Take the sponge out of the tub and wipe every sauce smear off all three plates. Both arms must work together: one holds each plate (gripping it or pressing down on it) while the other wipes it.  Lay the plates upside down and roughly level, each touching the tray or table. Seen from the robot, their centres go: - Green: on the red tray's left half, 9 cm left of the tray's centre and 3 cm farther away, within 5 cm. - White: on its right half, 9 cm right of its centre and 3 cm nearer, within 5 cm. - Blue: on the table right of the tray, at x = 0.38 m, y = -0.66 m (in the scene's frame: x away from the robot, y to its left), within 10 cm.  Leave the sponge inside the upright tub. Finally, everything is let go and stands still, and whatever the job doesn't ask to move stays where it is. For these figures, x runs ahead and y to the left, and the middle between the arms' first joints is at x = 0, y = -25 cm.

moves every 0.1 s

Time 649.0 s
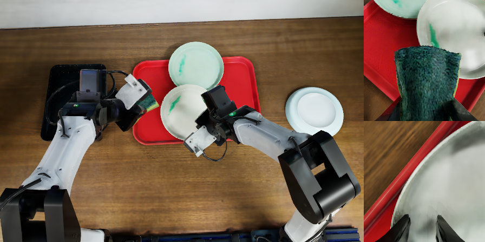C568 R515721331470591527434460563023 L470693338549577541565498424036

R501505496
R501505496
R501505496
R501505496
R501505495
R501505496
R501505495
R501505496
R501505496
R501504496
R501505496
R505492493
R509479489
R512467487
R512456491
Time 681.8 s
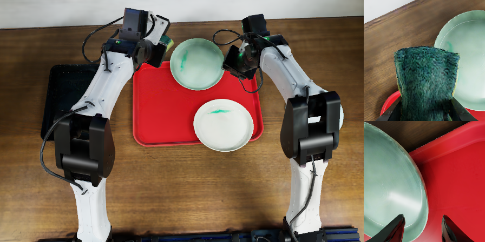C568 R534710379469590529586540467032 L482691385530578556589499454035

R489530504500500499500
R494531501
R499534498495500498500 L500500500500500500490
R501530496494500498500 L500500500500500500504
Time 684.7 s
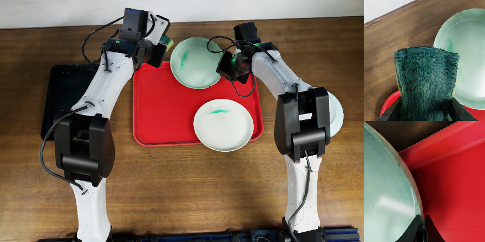C568 R531719380470591529586539467003 L482691386530577557589500454035

L536512509507498500500
L555524511508498501500
L558549508506497501500
L549568508505495502500
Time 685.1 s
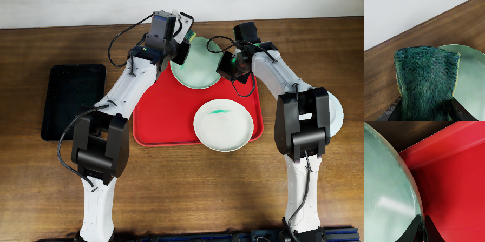C568 R531719380470591529586539467003 L502692392534565568588504452035

L522571505501493503500
L501566502498493504500
L492552501498494503500
L490541502498495503500
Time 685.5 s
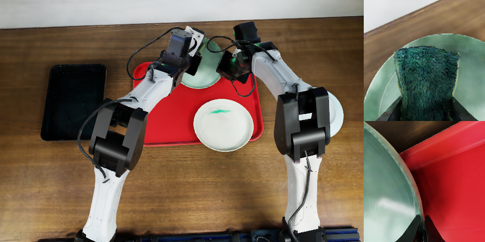C568 R531719380470591529586539467003 L507709394531564571589507455035

L491535500497497502500
L491533499497497502500
L492526499498497502500
L491521498498497502500
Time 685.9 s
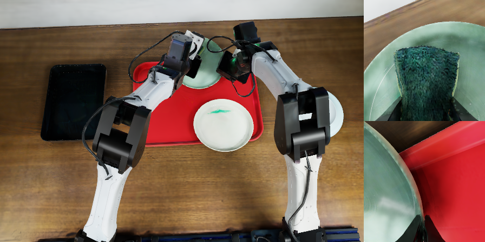C568 R532719380471591529586538467003 L507714394531564571589507455035

L504517502498497502500
L518516507497497502500
L501515503498497502500
R498500499 L483515492
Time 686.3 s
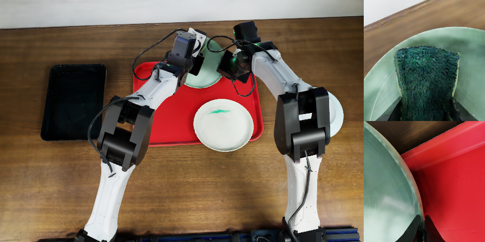C568 R532719380472591530587537467003 L509714397529563572590508457035

R497500498 L485519475
R497500498 L494521460495499502500
R497500498 L493517479494499503500
R497500498499501503497 L491514502495499502500
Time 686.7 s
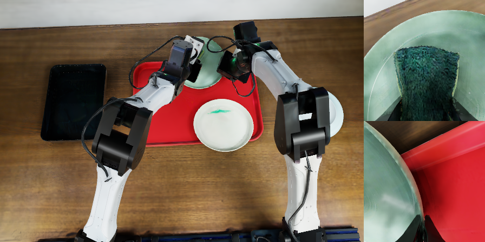C568 R532719380472591530587537468003 L507715392529563572590508457035

R497500498 L505509508496499502500
R497500499 L521507509
R498500499 L506502500
R498500499 L490496490
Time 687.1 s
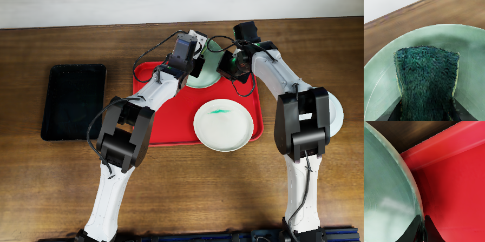C568 R532719380471591529586538466003 L509714395528564571590508457035

L483499490
L483500493
L485508499
R503501500 L486516500
